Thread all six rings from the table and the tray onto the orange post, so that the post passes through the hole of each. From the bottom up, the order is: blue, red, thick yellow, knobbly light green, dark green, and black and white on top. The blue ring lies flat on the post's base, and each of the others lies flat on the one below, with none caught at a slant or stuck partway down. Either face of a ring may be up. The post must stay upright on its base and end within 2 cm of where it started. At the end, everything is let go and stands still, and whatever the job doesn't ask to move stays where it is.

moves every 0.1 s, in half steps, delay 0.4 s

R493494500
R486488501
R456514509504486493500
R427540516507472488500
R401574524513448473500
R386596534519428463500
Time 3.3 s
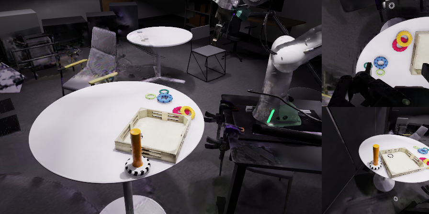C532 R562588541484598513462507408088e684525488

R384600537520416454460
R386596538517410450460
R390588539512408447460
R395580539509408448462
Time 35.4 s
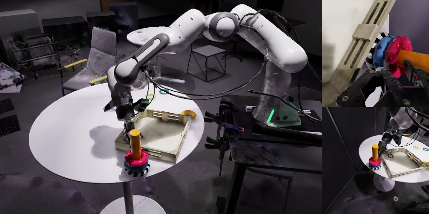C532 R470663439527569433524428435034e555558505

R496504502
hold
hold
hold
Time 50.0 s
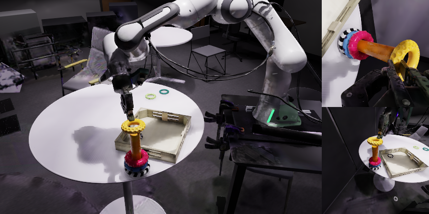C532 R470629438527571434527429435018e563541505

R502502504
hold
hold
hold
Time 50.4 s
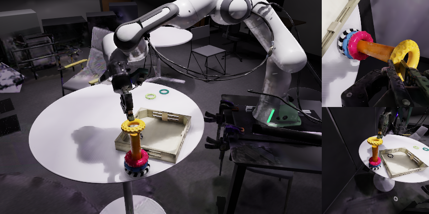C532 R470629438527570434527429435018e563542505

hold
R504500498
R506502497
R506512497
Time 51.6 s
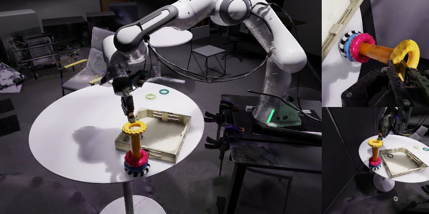C532 R471632438529570435526429435018e562543505

R497584498505498507490
R496594500507498508490
R497598501510498510490
R496588502509498512490
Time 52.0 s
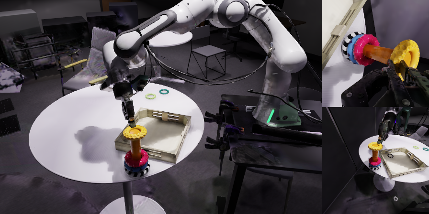C532 R471638438529570435525429434018e561546505

R500578504507498511490
R500558507507498508490
R501544510505498507490
R499526511503498506490
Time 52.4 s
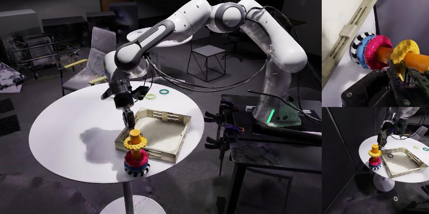C532 R471650437528573437526431432018e559550504

R498514512503498506490
R496508511502498508514
R496506511502498508511
R496506511502498508511
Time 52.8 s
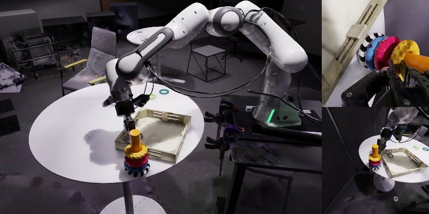C532 R471658437527574439526433430018e557553503

R499506511501498505500
R499506511501498505500
R499506509501498505500
R499504506
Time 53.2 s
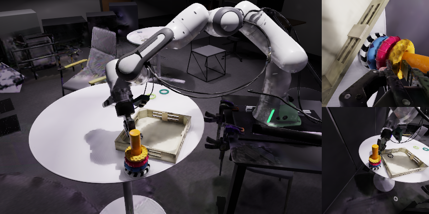C532 R471658438527575439527433430027e557553504

R502502504
hold
R505498499
R505496499
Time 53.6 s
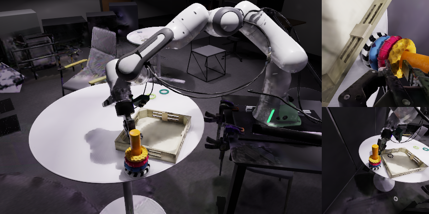C532 R470659439526575439528434430028e557553504

R503494499
R503494499
hold
hold
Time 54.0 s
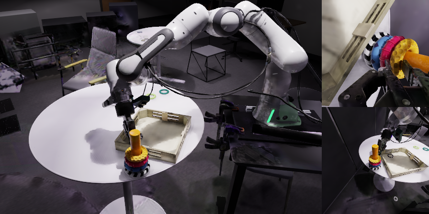C532 R470660439526576440529435430028e557553503

hold
hold
hold
hold
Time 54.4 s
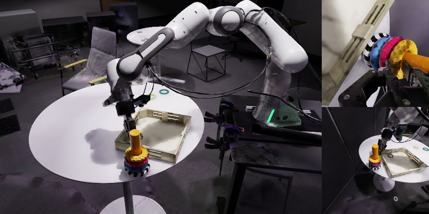C532 R471659439526576440529435430028e558552503

hold
R492484518
R488468537
R486452584504498500500
R489442625507494500500
R500456661515490497540
R510478683524484498540
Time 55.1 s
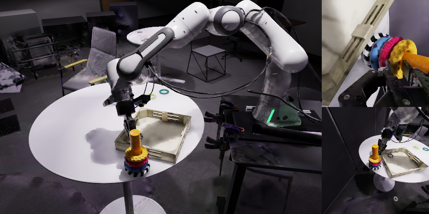C532 R470659440525576440529435430028e558552504

R519498688534480497540
R524512684539476497540
R524516680542474494530
R521516680546472492520
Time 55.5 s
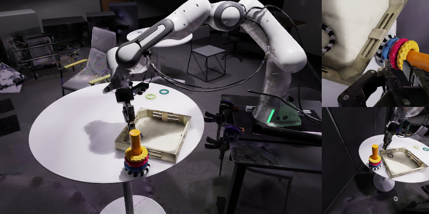C532 R468652458525579443530438427036e560548508

R518514683549470491511
R514514685552470490500
R512514684553468489500
R510518683554468487500
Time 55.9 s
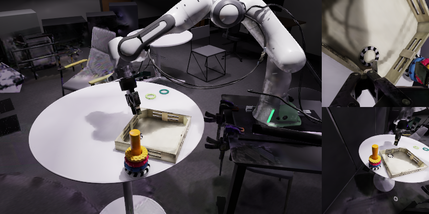C532 R471653487530587461538452421075e561545512

R508522684554470487500
R505526685552470486500
R504526687548472484500
R503526688547474483500
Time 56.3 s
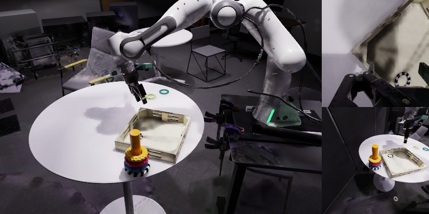C532 R475655515536592488548471417080e561546513

R500524682544478484500
R497524674539480483500
R494530651533482487500
R492538634527486490500
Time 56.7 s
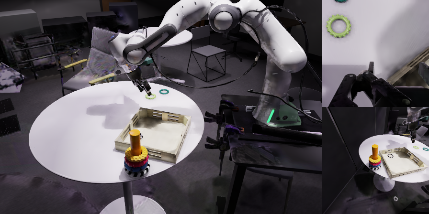C532 R479657543541590515558487420080e560548514

R491548605520488493500
R489554584516490496500
R485550554513492498500
R483542534510494499500
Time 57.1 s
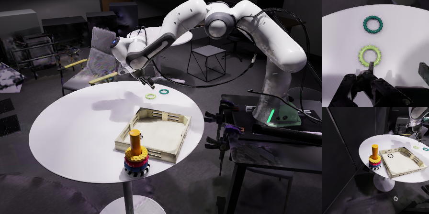C532 R482659570545582535565496424080e557555517

R479528520507496500500
R477518517507496500500
R478512515507496500500
R480510514507496500500
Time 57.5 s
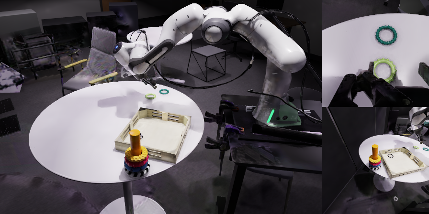C532 R484665579546580539567498425080e556559520

R482512515507496500500
R485512514507496500500
R484512512506498501500
R484506507
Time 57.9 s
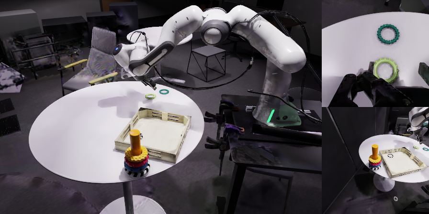C532 R483666579546580539567498426080e556561520

R486500501
R489496499
R496494495
R502496497
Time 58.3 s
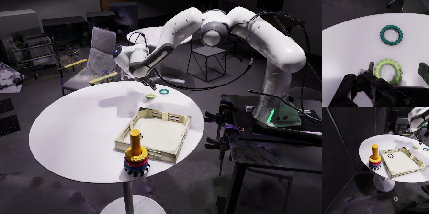C532 R483668581546578542569499427080e555563520

R506498497
R506498497
R506498497
R506498497
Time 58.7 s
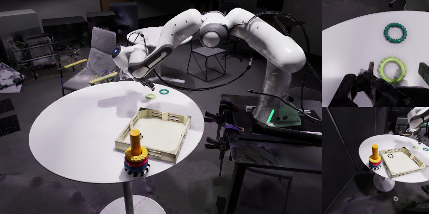C532 R481668582544579542569501427080e555564521

R504498498
R504498498
R504498498
R503498499
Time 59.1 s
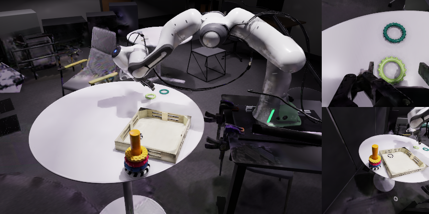C532 R481668581545579542568501427080e555564521

R503498499
R508520502
R511542504
R511560504
R508574507
R499572509
R497564510
R492548509
R486536508
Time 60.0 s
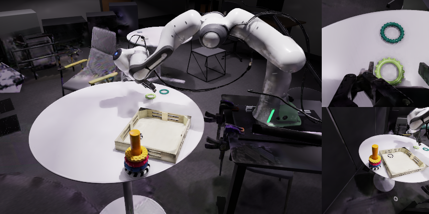C532 R483672581546578542567499426080e554565521

R484524507
R483516506
R482514508
R482512508
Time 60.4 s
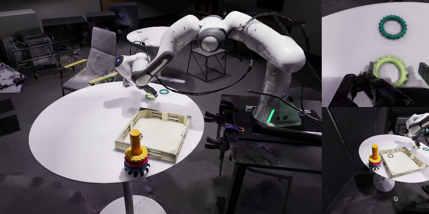C532 R485681581547578542567499426080e554569521

R482512508
R483512509
R486512508
R490510506
R494506503
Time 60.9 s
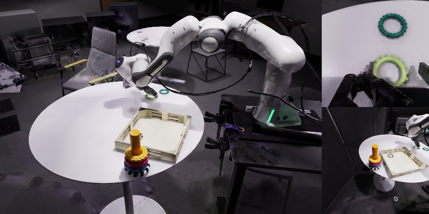C532 R485681581547578542567499426080e554570521

R497502501
hold
hold
hold
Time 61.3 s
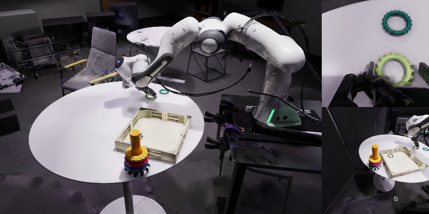C532 R484683582545579542568500426080e553571522

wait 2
R503498499499500497467
R503498499499500497467
R503498499499500497469
R503498499499500497480
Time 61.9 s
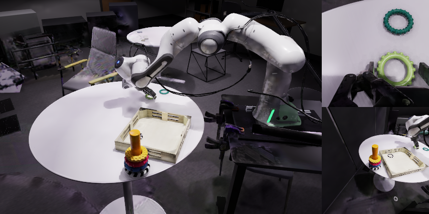C532 R483683582545579542568501427081e553572522

R503498499499500497483
R503498499499500497483
R501500498498500499483
hold
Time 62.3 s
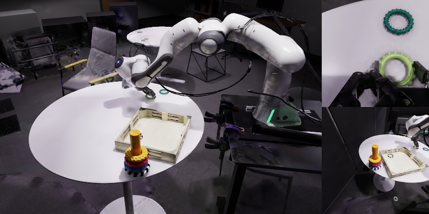C532 R483683582545579542568501427064e553572522

hold
hold
hold
R500474493
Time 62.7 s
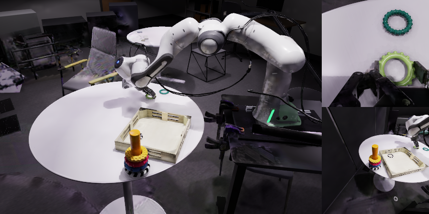C532 R483683582545579542568500426064e553572522

R501448487
R500416444501506503490
R500392403499512506490
R503392354499524511490
R509402319497534514490
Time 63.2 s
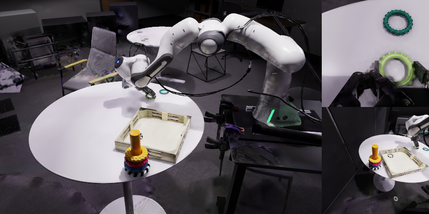C532 R483682582545579542568500427064e553571522

R518416303495546518490
R523424303493554517490
R524428309493562517490
R523428315493568517490
